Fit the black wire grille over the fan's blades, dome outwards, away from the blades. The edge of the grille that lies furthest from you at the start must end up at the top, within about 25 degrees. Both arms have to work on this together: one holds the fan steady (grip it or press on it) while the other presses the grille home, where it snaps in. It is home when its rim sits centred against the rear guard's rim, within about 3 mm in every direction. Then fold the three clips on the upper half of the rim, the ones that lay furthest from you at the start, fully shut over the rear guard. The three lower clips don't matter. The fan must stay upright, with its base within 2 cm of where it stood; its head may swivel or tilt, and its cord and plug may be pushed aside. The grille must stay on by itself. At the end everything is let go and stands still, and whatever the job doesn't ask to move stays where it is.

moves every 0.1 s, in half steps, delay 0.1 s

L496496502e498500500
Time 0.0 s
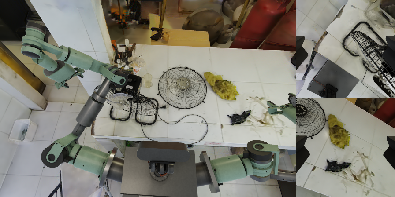C561 R645673344504563578590464524077e704661262 L405690378502595530581481555077e454661373

L481486513502498506500e490498505
L465472524505496512500e483498509
L454458535507494516500e475494512
L445446544507492520500e467492514
L437436550507492522500e459492517
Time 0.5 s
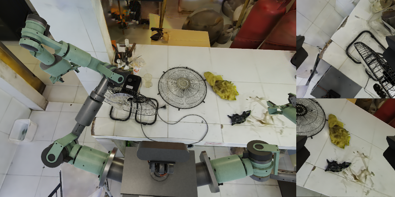C561 R645673344504563578590464524077e704661262 L398683384493594532581487558077e451660374

L433430556508494524500e453492517
L432424562508494526500e447492517
L436426566504492526500e443492518
L440430570502494524500e439492518
L448440571497496520500e437492516
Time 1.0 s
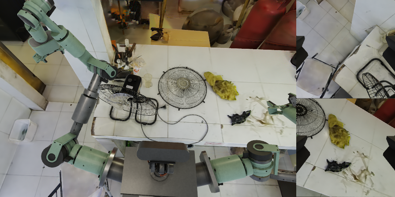C561 R645673344504563578590464524077e704661262 L380662402468588535577503563077e436658379

L452452567495494518500e435492514
L454470567493494514500e435494512
L458490563489494509500e434494508
L461508555484494505500e434494506
L461522545482490503500e438496504
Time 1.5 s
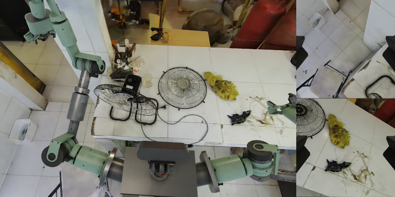C561 R645673344504563578590464524077e704661262 L370656420456587524572518567077e420656382

L462536534482488499500e440498502
L465546524482488495500e444498502
L467552516482488493500e450500499
L468552508482488493500e454500499
L474548502486488493500e462500498
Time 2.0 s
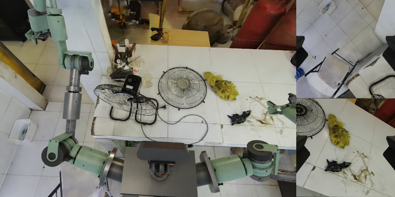C561 R645673344504563578590464524077e704661262 L362667426458590505565526571077e407656382

L478540495490488495500e468502498
L482530495492492497500e476500498
L488516497494496496500e486498499
L494504500e494496498
hold
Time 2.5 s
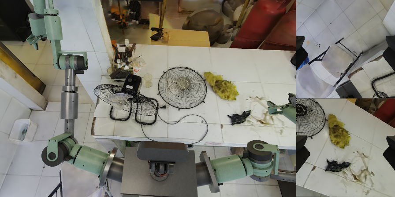C561 R645673344504563578590464524077e704661262 L358676425462592493561531573077e401656382

hold
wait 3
L498504498e498506502
L494514496498494498500e492506501
L490528493492490495500e482500497
L485542485488488493500e474500498
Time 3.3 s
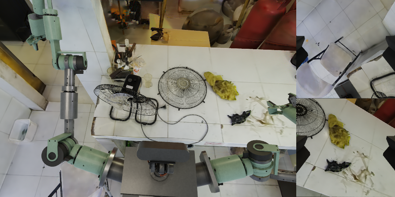C561 R645673344504563578590464524077e704661262 L357678425463593491559531574077e399656382

L481556477483482491500e468504496
L480568467479476487500e462500494
L481576455477472483500e455502493
L482584441475466480500e449504491
L487588427473458478500e445506489
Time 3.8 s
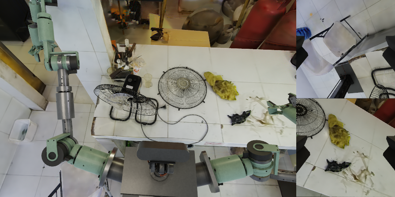C561 R645673344504563578590464524077e704661262 L353695416479592468546539580077e389656380

L495586414469452478500e445506485
L504582404466446476500e441504484
L514572399464442474500e441504480
L526560400464438472500e439510480
L536548406464434474500e444508477
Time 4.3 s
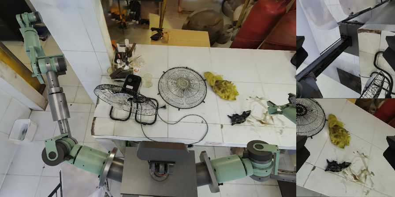C561 R645673344504563578590464524077e704661262 L354717391522577441515557581077e374658376

L545536415462430474500e446506475
L548522431462432476500e448510477
L547514447464434476500e452510477
L542506463467436478500e456508477
L535500480469440480500e460508476
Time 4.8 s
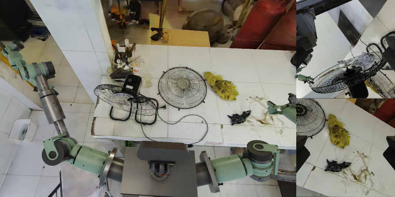C561 R645673344504563578590464524077e704661262 L366724372574546450485583554077e361660370

L527496490473446482500e467506480
L520494497477454485500e473504484
L512494501481462487500e479504485
L508496503487472491500e483504489
L504498504494486494500e492502495
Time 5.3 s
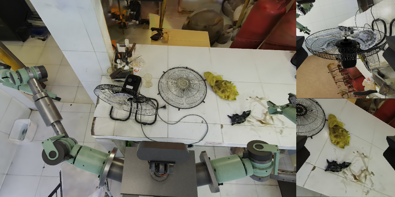C561 R645673344504563578590464524077e704661262 L372722370595525479480595525077e353661365

Le496502498
hold
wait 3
R500500502e498496498
R496498506498500498500e494486494
R493498512496500494500e488468493
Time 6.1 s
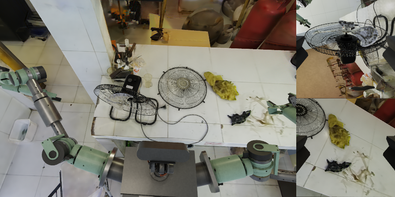C561 R645673344505563577590464524077e704659261 L372722370596523483481596522077e352662365

R489498523494498492500e481456489
R486500531491498489500e475442490
R484502537489496487500e468428496
R479506545487494485500e460422505
R473512554487494483500e453410515
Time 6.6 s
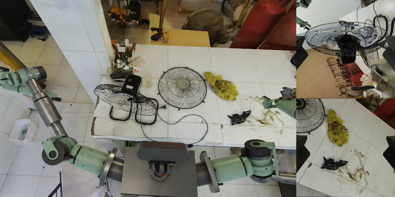C561 R641673351508568573586458530077e697645260 L372722370596523483481596522077e352662365

R468522562485492481500e444404530
R464530568483488479500e439406546
R459542573483486479500e434410560
R455558573481484479500e429418577
R450568571481480479500e427428587
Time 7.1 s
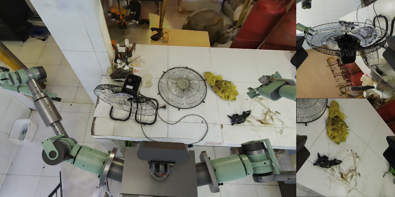C561 R631680369514576564573449545077e682622271 L372722370596523483481596522077e352662365

R448576567481480481500e428442595
R450586561479480483500e430456601
R449590551481478487500e436472598
R452588539481480489500e444484592
R458584531483482491500e449492585
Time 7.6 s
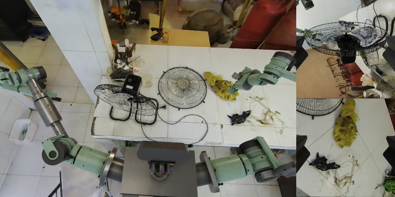C561 R617701385515584553554449567077e664609295 L372722370596523483481596522077e352662365

R465572522488486495500e460498567
R475556514490490495500e469502552
R486532507494494496500e482502531
R496512502e495502508
hold
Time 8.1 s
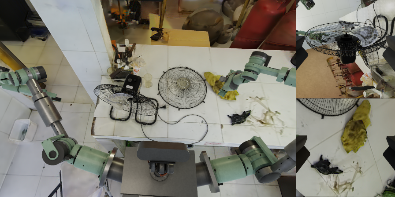C561 R610715389513588546544453576077e655608310 L372722370596523483481596522077e352662365

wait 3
R498500504e500502504
R493500516498496498500e491502517
R488502533494492494500e480504531
R481506547492490493500e469508550
R476514558491486491500e462514563
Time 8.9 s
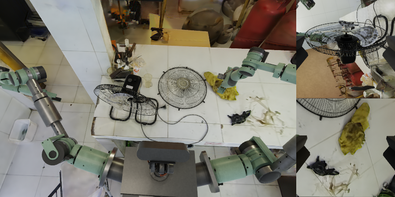C561 R608715397514589544538454580077e651610317 L372722370596523483481596522077e352662365

R468522570489482491500e455520573
R461532577485480491500e447532586
R457544579483480491500e444544594
R453558581481478491500e438556600
R451574577479474491500e436570600
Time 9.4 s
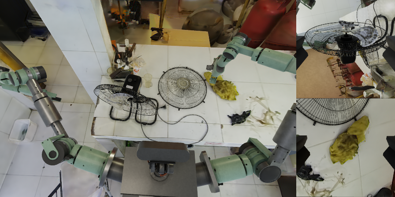C561 R599722415514592536519462590077e640618336 L372722370596523483481596522077e352662365

R451588573478474493500e440584598
R448598563478474497500e442594590
R449608555478474501500e445602582
R455618543478476501500e447610574
R458618533480478503500e450612561
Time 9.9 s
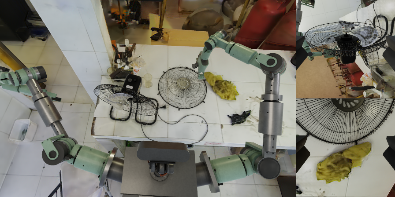C561 R585747434510597521492480598077e624641359 L372722370596523483481596522077e352662365

R461622519478478503500e455614551
R470616508480480505500e460610539
R474610500482484507500e468600528
R480594493486486507500e473586520
R483580491488488505500e479572513
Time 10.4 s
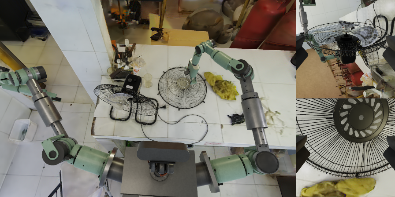C561 R577776438503600505473496596077e614668371 L372722370596523483481596522077e352662365

R492558493492494503500e482554507
R494534492494498502500e492530503
R498512496e498512502
hold
hold
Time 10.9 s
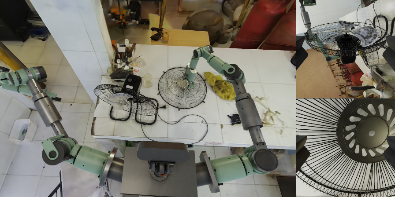C561 R575787436500600499469501595077e610679373 L372722370596523483481596522077e352662365

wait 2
R500512500
R500524500
R500528500
R500528500
R500520498
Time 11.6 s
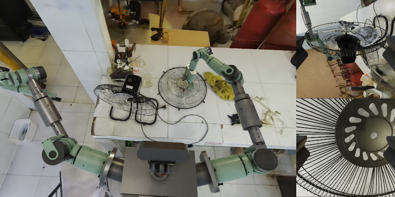C561 R575791436500600499469501595077e610682373 L372722370596523483481596522077e352662365

R500518500
R500524500
R500530498
R500528500
R500518500
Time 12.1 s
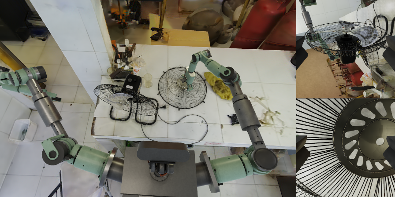C561 R575798436500600499469501595077e609686373 L372722370596523483481596522077e352662365

R500514500
R500516500
R500516498
R500516498
R505508490
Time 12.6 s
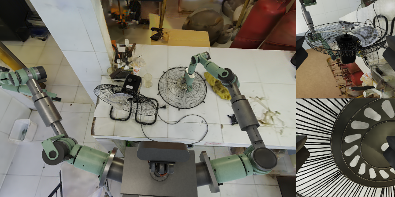C561 R575801436500600499469501595077e609688373 L372722370596523483481596522077e352662365

R509504479
R512500475
R514500475
R516500475
R513500479
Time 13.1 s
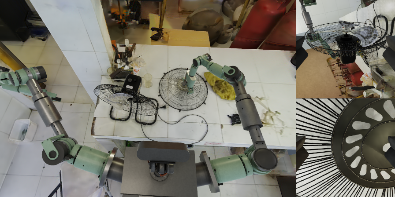C561 R576802432499600500469499595079e615684373 L372722370596523483481596522077e352662365

R511500477
R510500473
R510500473
R508502473
R508502471
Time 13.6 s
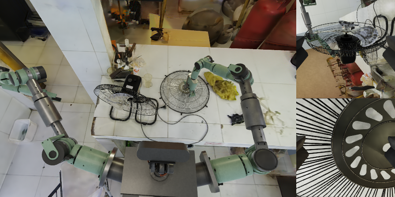C561 R579802425499600500469499595079e621679373 L372722370596523483481596522077e352662365

R507500478
R507500478
R504500472
R504500472
R504502472
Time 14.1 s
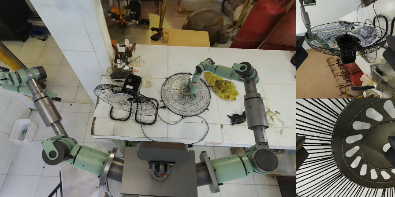C561 R580802419500600500469499595079e625675372 L372722370596523483481596522077e352662365

R502502470
R502500476
R502500476
R502502474
R502502474
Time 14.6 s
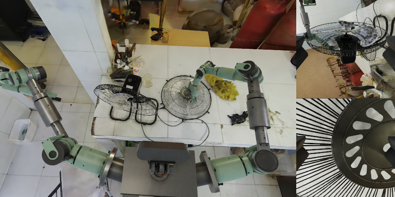C561 R580802412500600501470499595079e627671371 L372722370596523483481596522077e352662365

R503500478
R503500480
R503500480
R503502482
R503502484
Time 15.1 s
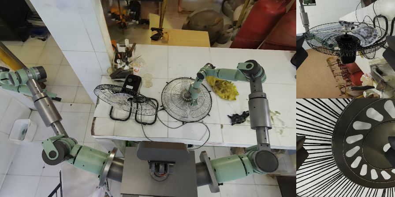C561 R580802407500600501470499595079e629669370 L372722370596523483481596522077e352662365

R501500490
R502488494
R502478498
R500472500
R500472500
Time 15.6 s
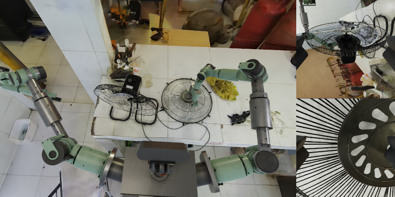C561 R581800404500600499469501595078e629667369 L372722370596523483481596522077e352662365

R500486500
hold
hold
hold
R506500508e504502500
R528504532e516512501
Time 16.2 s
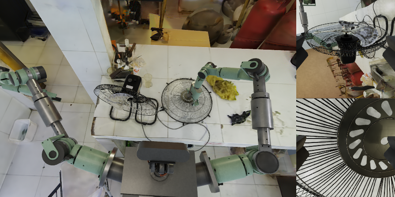C561 R581797404500600500469501595078e631665369 L372722370596523483481596522077e352662365

R558508562e530526500
R587510581e542538499
R611512581e548542497
R631514576e552542493
R638514563e550542491
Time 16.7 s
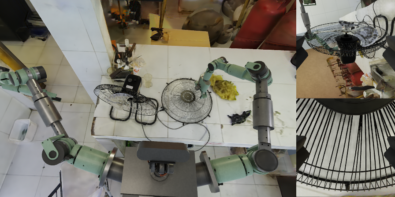C561 R603799422500600500468500595078e639673368 L372722370596523483481596522077e352662365

R631512550e545536489
R608508529e535528490
R569504516e524514492
R526502504e510506497
hold
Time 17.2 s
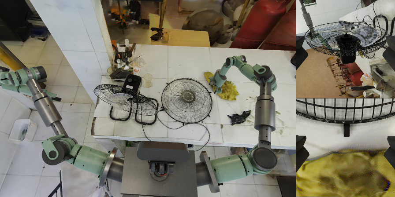C561 R630801432500600500469501595078e648681366 L372722370596523483481596522077e352662365

hold
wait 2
R500508500500500500480
R500516500500500500480
R500518500500500500486
R500516500
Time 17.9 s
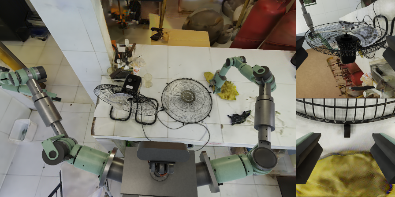C561 R630803432500600499469501595054e648682367 L372722370596523483481596522077e352662365

R500514500
R500514500
R500510500
R500508500500500500484
R500508500500500500484
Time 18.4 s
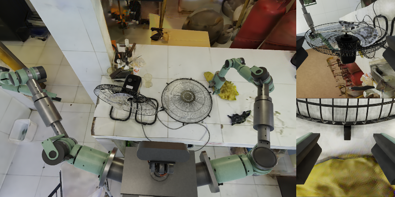C561 R630806432500600499469501595053e647685367 L372722370596523483481596522077e352662365

R500510498500500500488
R500508500
R500508500
R500506500
R500506500
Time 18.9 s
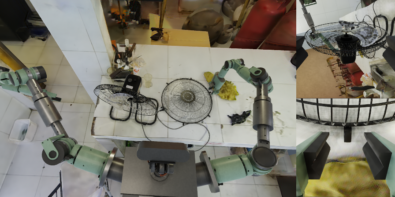C561 R630808432500600499469501595038e647686367 L372722370596523483481596522077e352662365

R500506500
R500504500
R500504500
R500504500
R500504500
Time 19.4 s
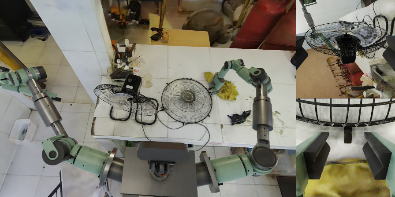C561 R630809432500600499469501595038e646687367 L372722370596523483481596522077e352662365

R500506500
R498506500
R500504500
R500504500
R500504500500498500500
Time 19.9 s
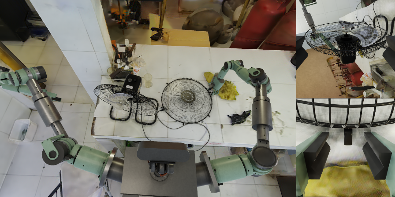C561 R630811432500600499469501595038e646688367 L372722370596523483481596522077e352662365

hold
R500502502500500500462
R500500502500500500462
R500500500500500500474
R500500500500500500491
